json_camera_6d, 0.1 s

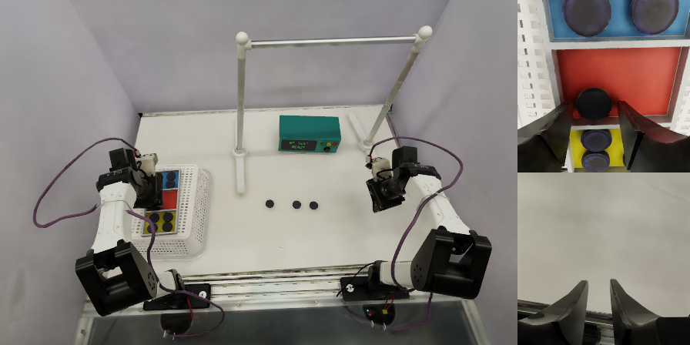R 393 114 892, -7 30 95, 95 -27 15, 22. L -337 100 874, -2 17 99, 99 -10 3, 40. Camera 926, -1 -52 -86
{"right": {"position": [0.393, 0.114, 0.892], "rotation": [-0.299, -0.915, 0.270, 0.952, -0.266, 0.152], "gripper": 0.022}, "left": {"position": [-0.337, 0.100, 0.874], "rotation": [-0.104, -0.980, 0.168, 0.994, -0.099, 0.035], "gripper": 0.040}}

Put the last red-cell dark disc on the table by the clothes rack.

{"right": {"position": [0.393, 0.114, 0.892], "rotation": [-0.299, -0.916, 0.270, 0.952, -0.266, 0.151], "gripper": 0.021}, "left": {"position": [-0.337, 0.103, 0.878], "rotation": [-0.106, -0.979, 0.172, 0.994, -0.101, 0.036], "gripper": 0.039}}
